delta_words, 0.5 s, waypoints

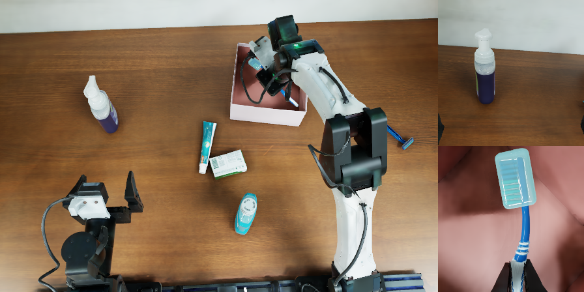R 145 849 523, -8 93 36, 77 -17 61, 9. L -230 736 213, -3 14 99, 99 -9 4, 98. Camera 910, 0 93 36, 100 0 0

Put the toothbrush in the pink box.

R right 3 down 43 near 1 tipaway 1 cw 2 close 9 L right 0
